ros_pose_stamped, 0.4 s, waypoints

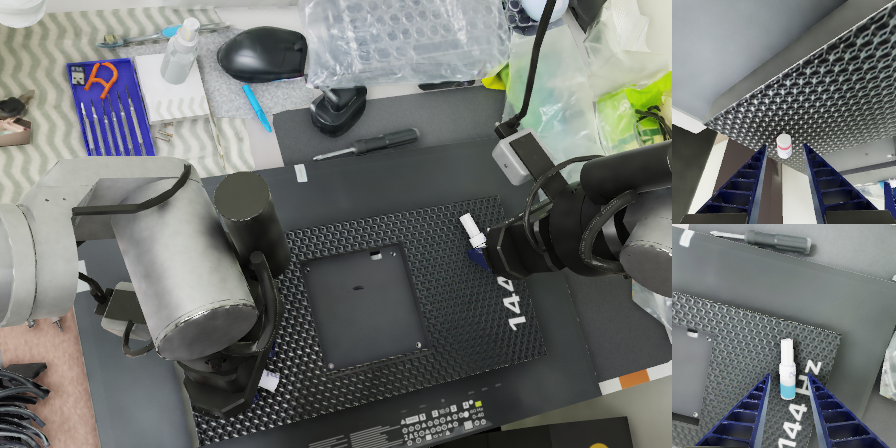R 360 -282 68, 24 10 -97, 41 -91 0, 40. L 239 -18 67, -17 -38 -91, 91 -41 1, 41. Camera 150 193 847, 27 -35 -90, -10 -94 33
right_pose: {position: {x: 0.3602, y: -0.2816, z: 0.0684}, orientation: {x: -0.969, y: -0.210, z: -0.128, w: 0.026}}
right_gripper: {position: 0.0404}
left_pose: {position: {x: 0.2391, y: -0.0180, z: 0.0668}, orientation: {x: 0.822, y: 0.529, z: -0.175, w: 0.116}}
left_gripper: {position: 0.0409}

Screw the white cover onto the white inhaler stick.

right_pose: {position: {x: 0.3598, y: -0.2818, z: 0.0616}, orientation: {x: -0.969, y: -0.209, z: -0.126, w: 0.026}}
right_gripper: {position: 0.0000}
left_pose: {position: {x: 0.2380, y: -0.0181, z: 0.0610}, orientation: {x: 0.821, y: 0.532, z: -0.174, w: 0.112}}
left_gripper: {position: 0.0000}
